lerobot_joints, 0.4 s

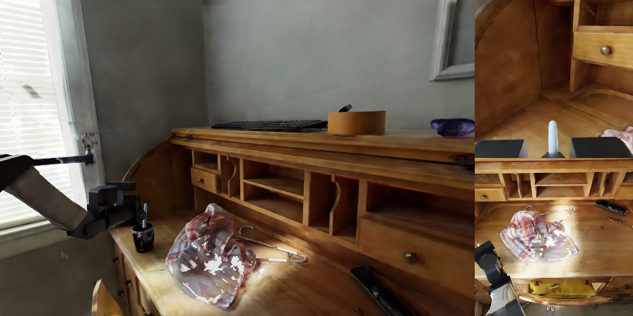R joints 29 122 67 47 -9 -1, 498 303 120, 78 61 -13, 61 -79 1, 8. Camera 256 -534 467, 63 76 -18, 77 -64 -3
{"j1.pos": 28.8, "j2.pos": 121.8, "j3.pos": 66.7, "j4.pos": 47.4, "j5.pos": -8.8, "j6.pos": -1.5, "grip.pos": 11}

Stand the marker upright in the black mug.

{"j1.pos": 28.7, "j2.pos": 123.6, "j3.pos": 64.1, "j4.pos": 52.2, "j5.pos": -8.5, "j6.pos": -1.3, "grip.pos": 0}
